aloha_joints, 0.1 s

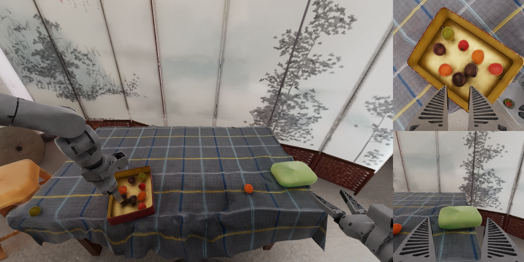R joints -94 -7 39 -113 23 -3 32, 405 -497 133, 97 0 -26, 0 -100 0, 119. L joints -70 59 152 -111 -97 47 10, 441 341 69, 14 4 -99, -63 -77 -12, 49. Base. Camera 48 23 675, 82 -3 -57, -2 -100 2
[-1.228, 1.034, 2.645, -1.943, -1.692, 0.828, 0.180, 0.41, -1.645, -0.130, 0.687, -1.966, 0.409, -0.045, 0.556, 0.99, 0.000, 0.000, 0.000]

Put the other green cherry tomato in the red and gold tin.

[-1.337, 1.105, 2.701, -1.966, -1.606, 0.883, 0.097, 0.45, -1.645, -0.130, 0.687, -1.966, 0.409, -0.045, 0.556, 0.99, 0.000, 0.000, 0.000]
